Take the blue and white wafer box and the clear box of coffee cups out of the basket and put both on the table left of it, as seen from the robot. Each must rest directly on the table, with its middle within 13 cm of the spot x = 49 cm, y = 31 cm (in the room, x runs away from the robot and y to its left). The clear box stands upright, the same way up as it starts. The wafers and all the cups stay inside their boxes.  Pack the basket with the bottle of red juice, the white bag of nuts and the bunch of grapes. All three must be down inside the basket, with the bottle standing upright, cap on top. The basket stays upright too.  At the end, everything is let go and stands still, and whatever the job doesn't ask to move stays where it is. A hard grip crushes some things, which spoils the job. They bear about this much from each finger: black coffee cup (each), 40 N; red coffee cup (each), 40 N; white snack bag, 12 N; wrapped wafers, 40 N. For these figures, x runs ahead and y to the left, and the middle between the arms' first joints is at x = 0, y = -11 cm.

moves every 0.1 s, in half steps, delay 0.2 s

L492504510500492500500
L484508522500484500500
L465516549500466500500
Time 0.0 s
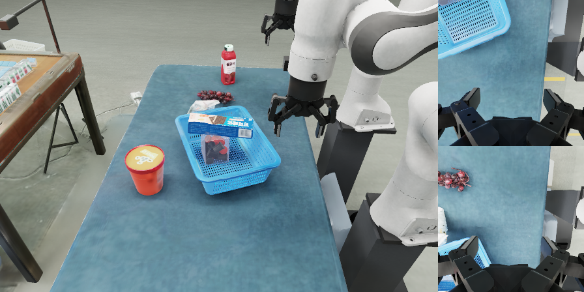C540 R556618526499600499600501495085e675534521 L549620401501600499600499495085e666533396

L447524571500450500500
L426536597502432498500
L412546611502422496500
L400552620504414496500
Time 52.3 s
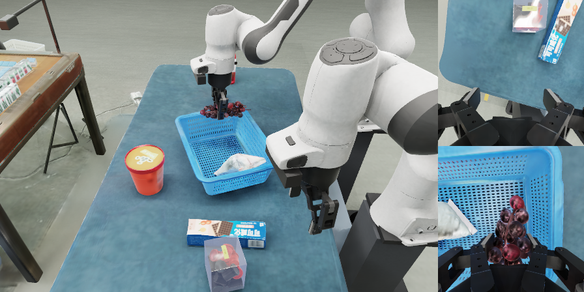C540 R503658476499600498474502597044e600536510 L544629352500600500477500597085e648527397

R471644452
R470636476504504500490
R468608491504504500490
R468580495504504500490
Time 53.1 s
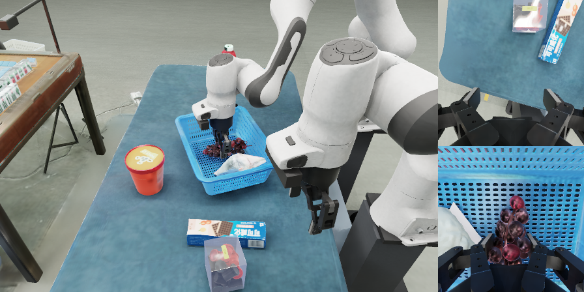C540 R505685462501600499468501595044e585548501 L544629352500600500477500597085e648527397

R476516498
R478516498
R478516498
R478516500
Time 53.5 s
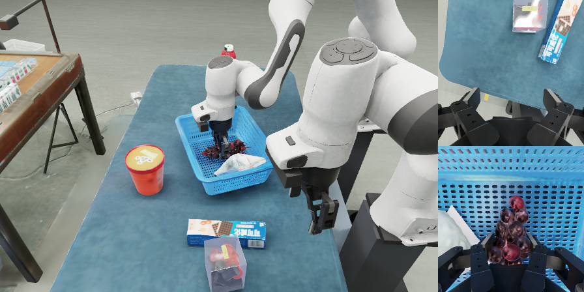C540 R504687462501600499468501595044e584550501 L544629352500600500477500597085e648527397

R482516498
R486512498
R494508498
hold
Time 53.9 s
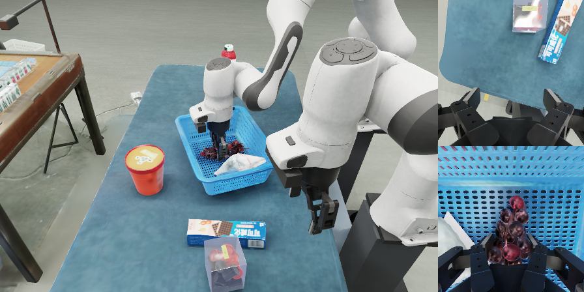C540 R502688462500600500469500595044e583551500 L544629352500600500477500597085e648527397

R502496500
R504494502
R504494504
R506494504
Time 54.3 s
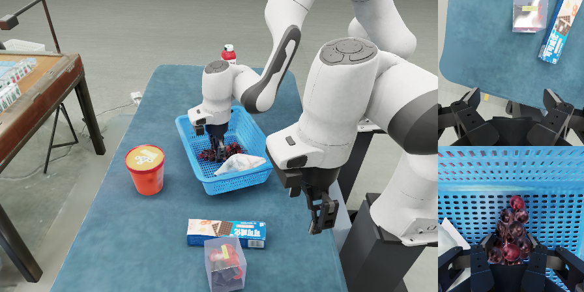C540 R501690461500600500470500595044e582552500 L544629352500600500477500597085e648527397

R506494504
R506494504
R506494502
R506494502
R504494502
R504496502
R504498502
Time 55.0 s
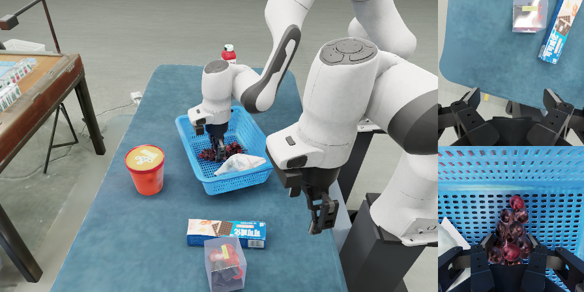C540 R501689461500600501470499595044e582552500 L544629352500600500477500597085e648527397

R504500502
R504502502
R504502502
R504500502
hold
R502498500498500500517
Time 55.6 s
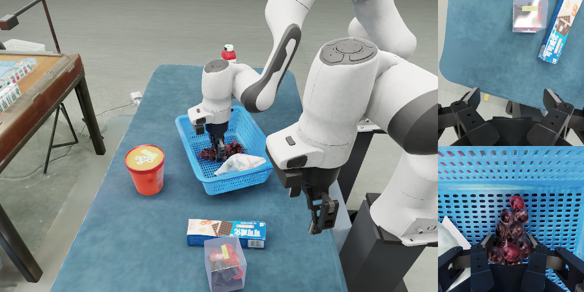C540 R501689461500600501470499595044e582552500 L544629352500600500477500597085e648527397

R500498500498500500517
R500498500498500500517
R498498498498500500510
R498482498
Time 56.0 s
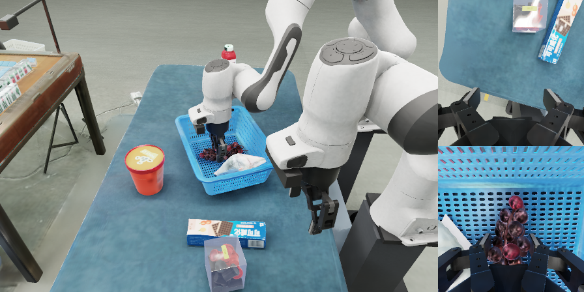C540 R502689462500600501470499595055e583552500 L544629352500600500477500597085e648527397

R500466498
R500428498
R504394500
R506358514
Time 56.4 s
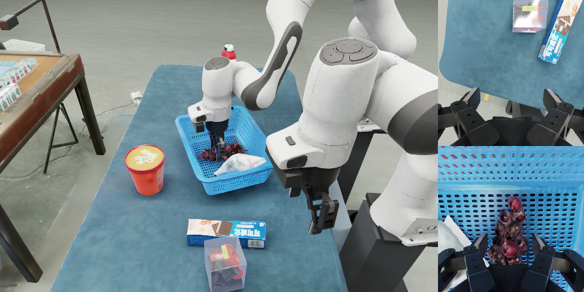C540 R501686462500600501470499595061e584550501 L544629352500600500477500597085e648527397

R510334528
R515336564498502498500
R522346594
R526378626498508498514
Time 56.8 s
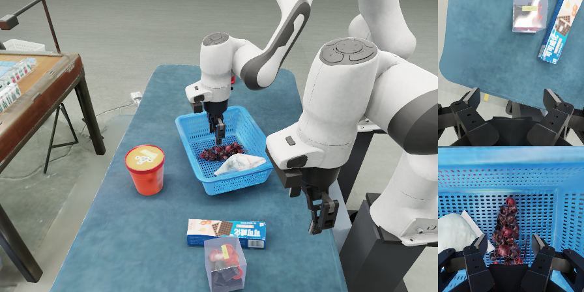C540 R500667464499600501471499596061e592542505 L544629352500600500477500597085e648527397

R528406648498516498514
R531436662496520498511
R531456666496520498500
R531472668496518498500
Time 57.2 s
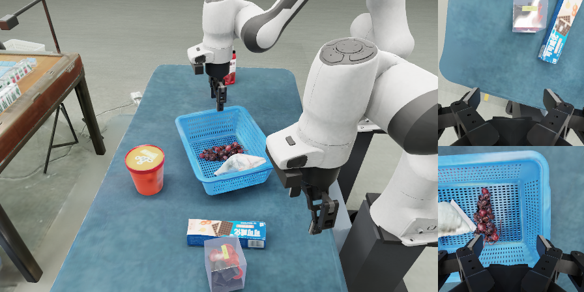C540 R501648479499600502475498597073e603534512 L544629352500600500477500597085e648527397

R529482666496518498500
R527490664496518498500
R523494664494518498500
R521498664494516498500
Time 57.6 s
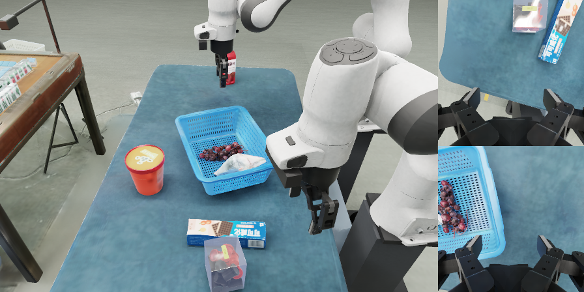C540 R505642510500600502488498599075e612529520 L544629352500600500477500597085e648527397

R519498664494516500500
R517498664496516500500
R513498662496516500500
R511498662496516500500
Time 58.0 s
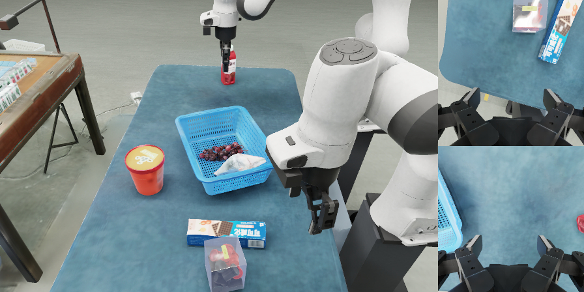C540 R508642538501600502498498600075e615528525 L544629352500600500477500597085e648527397

R507498664496516502500
R501498666496516502500
R493500668496516500500
R487504656498514500500
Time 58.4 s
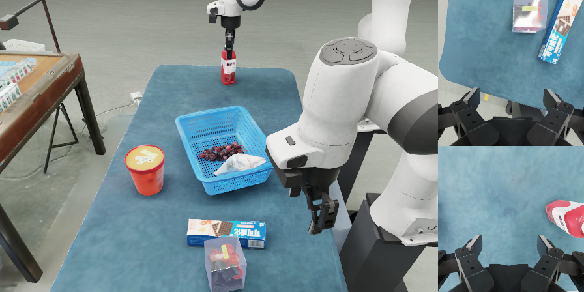C540 R513642561501600501507499600075e616528529 L544629352500600500477500597085e648527397

R482508644498512498500
R478512616498508498500
R476514596498506498500
R473518564
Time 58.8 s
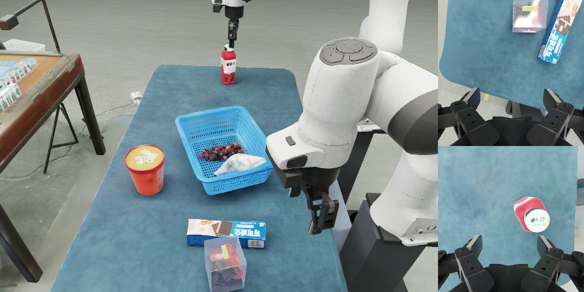C540 R517641587499600501517499599075e613530533 L544629352500600500477500597085e648527397

R471520542
R472516522
R472512512
R474506508
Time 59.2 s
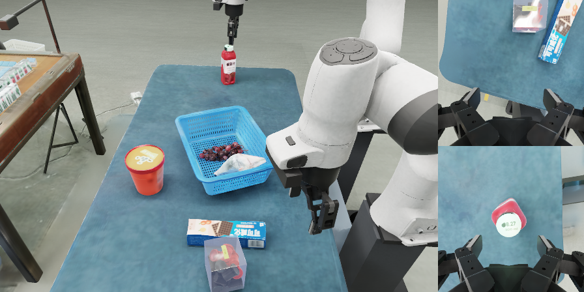C540 R517643597500600501520499598075e609532536 L544629352500600500477500597085e648527397

R476504508
R476502508
R476504506
R480504506
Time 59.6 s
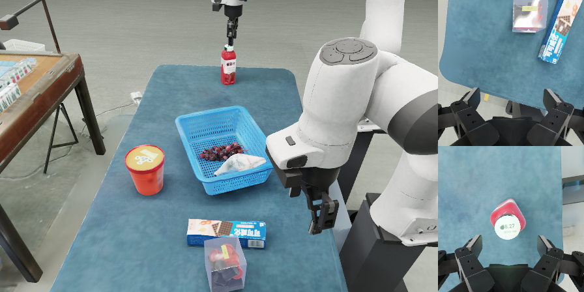C540 R516643597500600501520499598075e608532537 L544629352500600500477500597085e648527397

R486506506
R492504504
hold
hold
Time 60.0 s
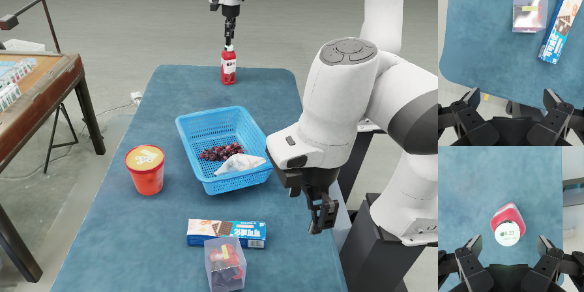C540 R514643598500600500519500598075e606533537 L544629352500600500477500597085e648527397

R504496498
R504496498
R504496496
R504496496
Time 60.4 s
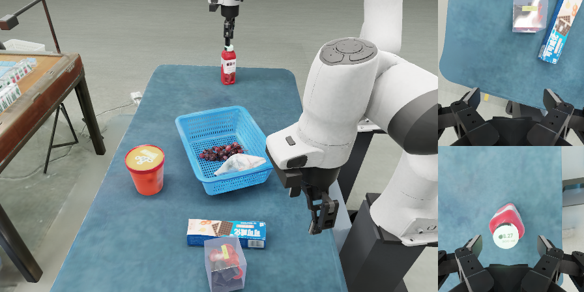C540 R513644598500600500519500598075e604534537 L544629352500600500477500597085e648527397

R504498496
R504498496
R504498496
R504498496
R504498496
R504498498
R504500498
R504502498
R504502498
hold
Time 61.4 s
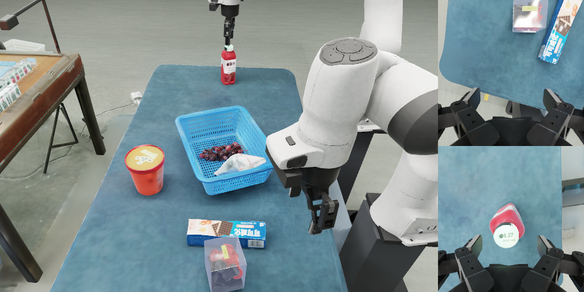C540 R513643598500600500519500598075e605534537 L544629352500600500477500597085e648527397

hold
hold
hold
hold
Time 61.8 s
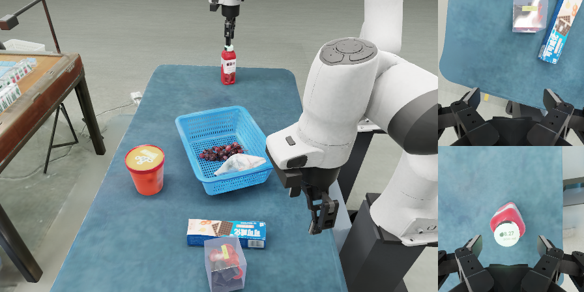C540 R514644598500600500519500598075e605534537 L544629352500600500477500597085e648527397

R496512498500502500493
R496524494500502500493
R494532492500502500495
R492536494
R488536500
R486536504
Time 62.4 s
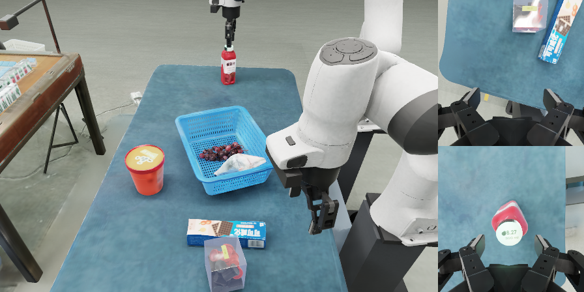C540 R515645597501600499519501598068e605534537 L544629352500600500477500597085e648527397

R486530506
R486524506
R484518506
R484514506
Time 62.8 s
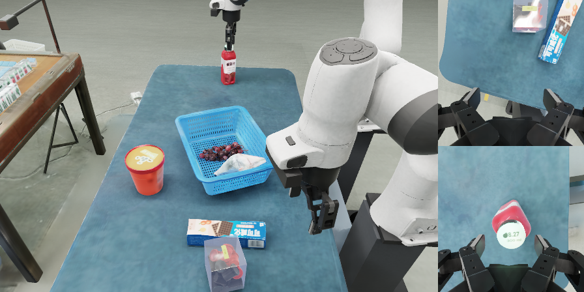C540 R515648596501600499519501598068e604534537 L544629352500600500477500597085e648527397

R484512506
R484512506
R486512506502500502460
R490510506502500500460
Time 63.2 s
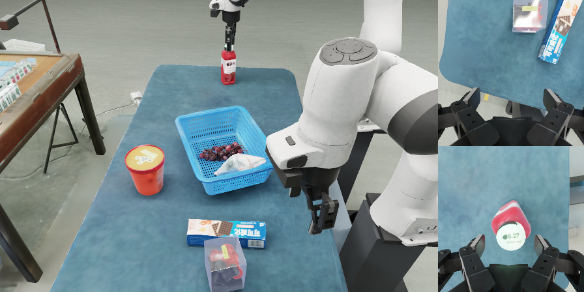C540 R515649596501600499519501598068e604534537 L544629352500600500477500597085e648527397

R494506506500500500460
R496500506500502500460
R496496506500502500464
R498496502500500500473
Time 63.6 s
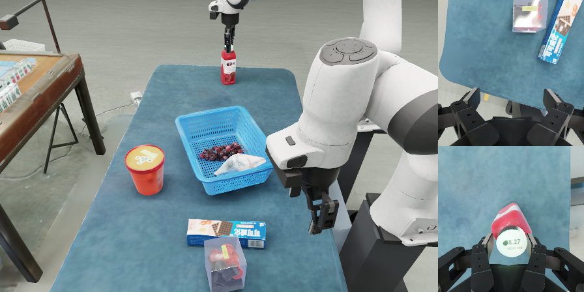C540 R514651596500600500519500598041e602535537 L544629352500600500477500597085e648527397

R498496500500500500474
R498496500500500500474
R498496500
hold
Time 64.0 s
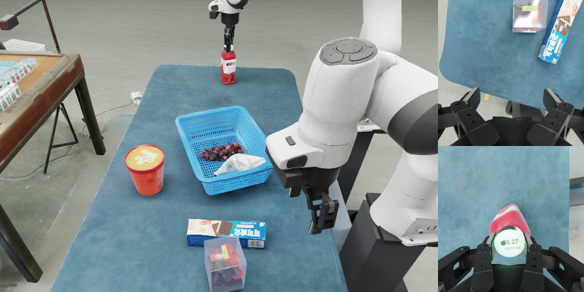C540 R513651597500600500519500598036e602535538 L544629352500600500477500597085e648527397

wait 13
R502480500
R502462500
R500424492
R500392486
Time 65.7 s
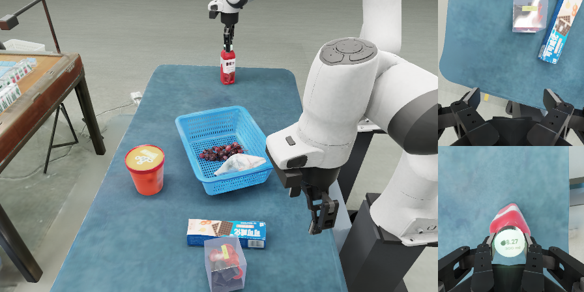C540 R513650597500600500519500598036e602535538 L544629352500600500477500597085e648527397

R495368450
R491358416
R484378374
R479402344
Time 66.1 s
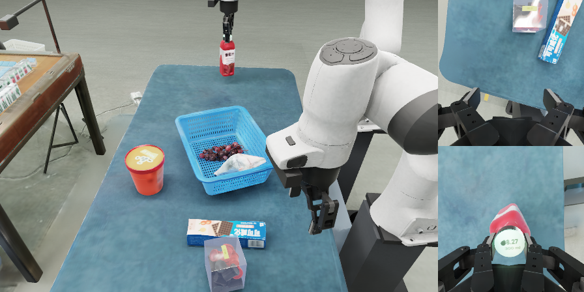C540 R512639596501600499520501598036e606533537 L544629352500600500477500597085e648527397

R477438328
R477466324
R479490326
R481502328
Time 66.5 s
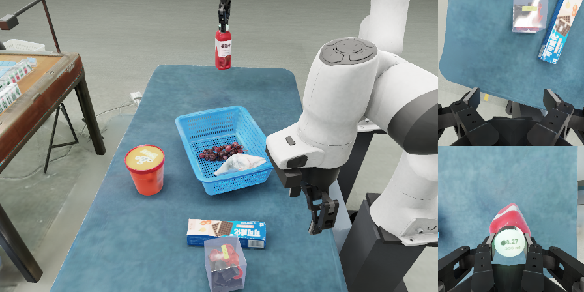C540 R507621575500600499520501598036e615529531 L544629352500600500477500597085e648527397

R483508330
R483508330
R481506332
R479506332
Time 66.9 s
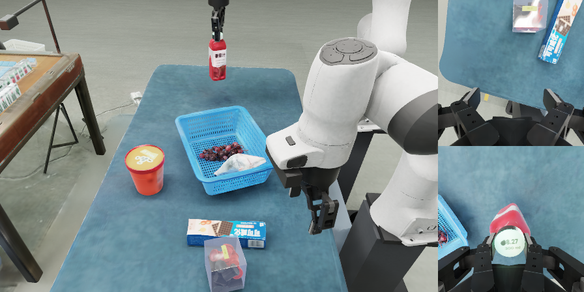C540 R502619548500600498519501598036e616528526 L544629352500600500477500597085e648527397

R475506334
R467506335
R459506335
R453508335
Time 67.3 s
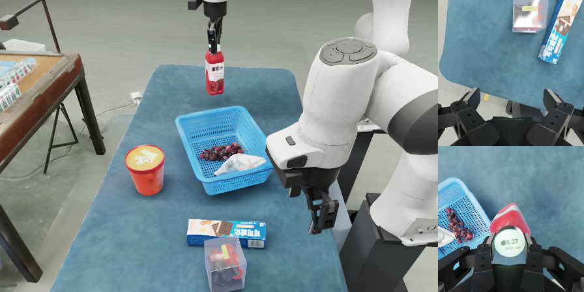C540 R499619517500600498519501598036e615529522 L544629352500600500477500597085e648527397

R451512335
R449518335
R456566377
R463612417
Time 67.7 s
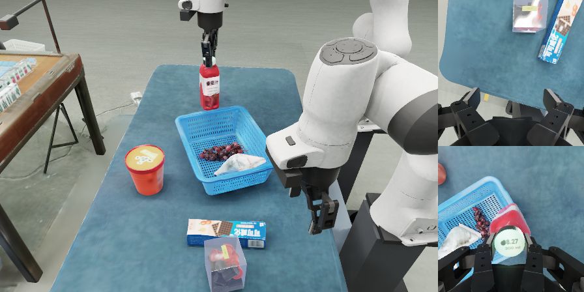C540 R495618491500600499519501598036e610531517 L544629352500600500477500597085e648527397

R469638462
R472646488
R478624500
R488600502
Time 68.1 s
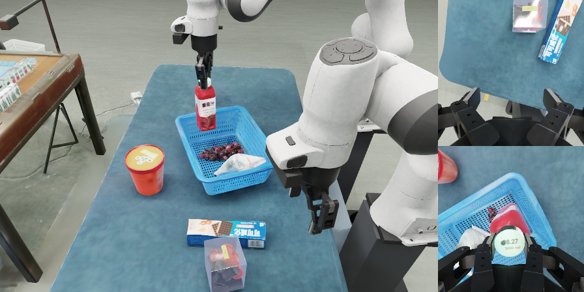C540 R492631477502600499519500598036e601535513 L544629352500600500477500597085e648527397

R492568502
R494546504502500506490
R496534504502500506490
R496530504502498506490
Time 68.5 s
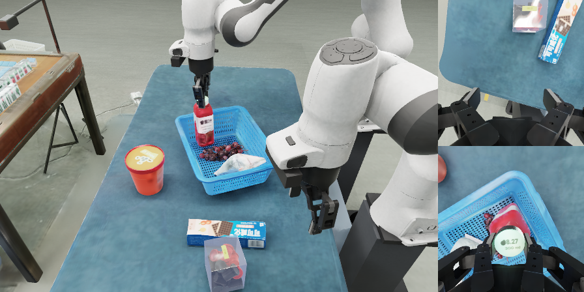C540 R490645476503600499520500598036e594539511 L544629352500600500477500597085e648527397

R498524504502498506490
R498522504502498506490
R498518502500498506490
R498516502500498506490
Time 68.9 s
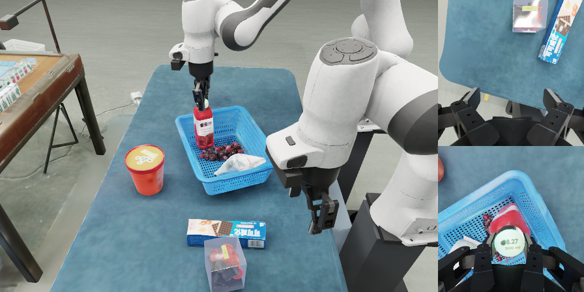C540 R490648477503600500520500598036e593540511 L544629352500600500477500597085e648527397

R498514502500498506490
R498514502
R500512504
R500508504
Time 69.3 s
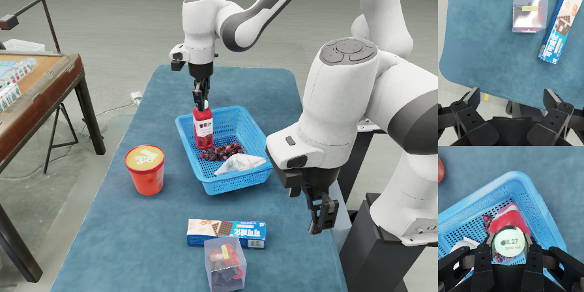C540 R490648476502600499520500598036e593540511 L544629352500600500477500597085e648527397

R500504502
hold
hold
R500496500
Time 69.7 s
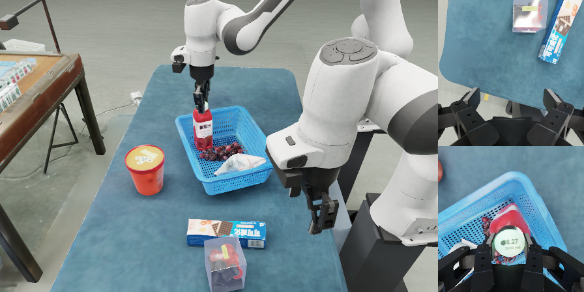C540 R490650477501600500520500598036e593540511 L544629352500600500477500597085e648527397

R502496500
R502496500
R502496500
R502496500
R500496500
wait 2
R502498500500500500539
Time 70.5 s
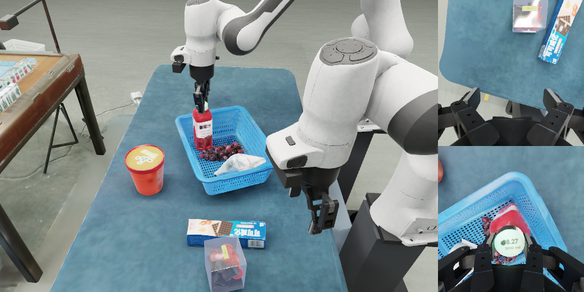C540 R490650477500600500519500598036e593540511 L544629352500600500477500597085e648527397

R502500500500500500539
R502500500500500500539
R502502500500500498530
R504490502502500498521
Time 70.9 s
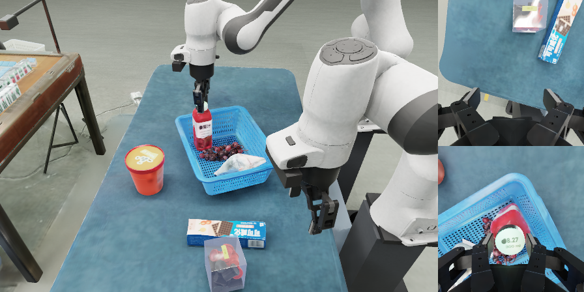C540 R489649477500600500519500598045e594539511 L544629352500600500477500597085e648527397

R506478502502500496512
R508446506
R508416508
R525394542
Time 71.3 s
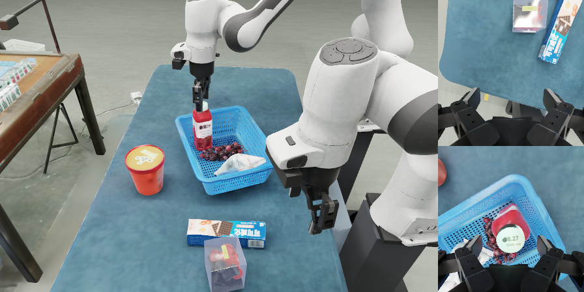C540 R489647477499600500519500598075e595538511 L544629352500600500477500597085e648527397

R543386573
R568412613
R588442641
R598474640
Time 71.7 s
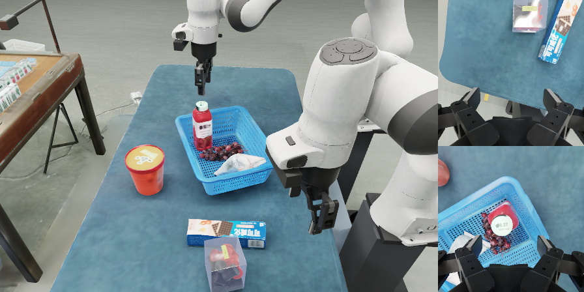C540 R492632483499600501519499598075e602534514 L544629352500600500477500597085e648527397

R600492630496502496500
R588498601
R573500577
R553500547
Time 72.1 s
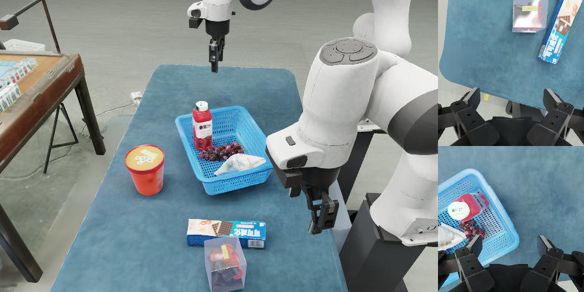C540 R503626505500600502519498598075e616528519 L544629352500600500477500597085e648527397

R534502527
R518502510
R508504500
R500506496
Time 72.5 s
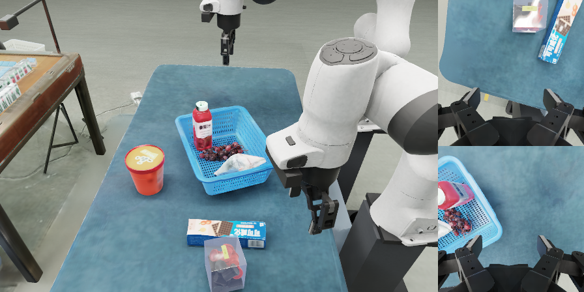C540 R511625514501600502519498598075e624526521 L544629352500600500477500597085e648527397

R498506496
R496506496
R496504496
R496504496
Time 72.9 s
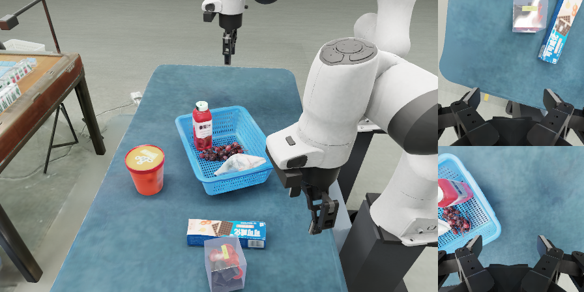C540 R512625514501600502519498598075e625526522 L544629352500600500477500597085e648527397

R498502498
hold
hold
hold
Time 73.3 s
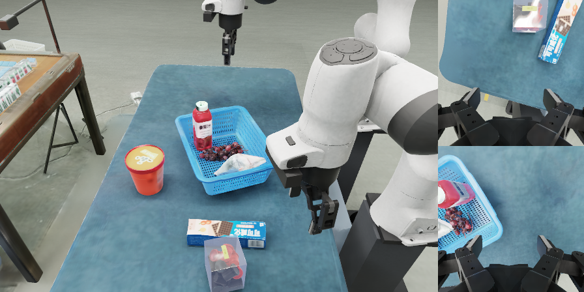C540 R511625514500600500520500598075e625526522 L544629352500600500477500597085e648527397

hold
hold
hold
hold
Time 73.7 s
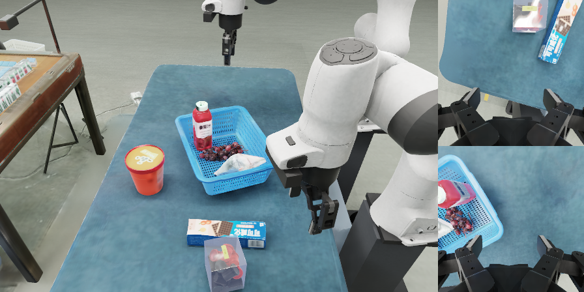C540 R511625513500600500519500598075e625526522 L544629352500600500477500597085e648527397

hold
hold
hold
hold
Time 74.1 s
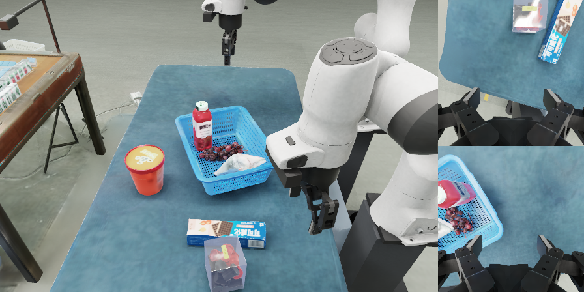C540 R511625514500600500519500598075e625526522 L544629352500600500477500597085e648527397

hold
hold
hold
hold
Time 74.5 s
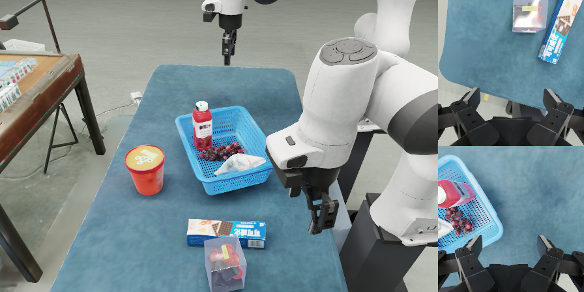C540 R511625514500600500519500598075e625526522 L544629352500600500477500597085e648527397

hold
hold
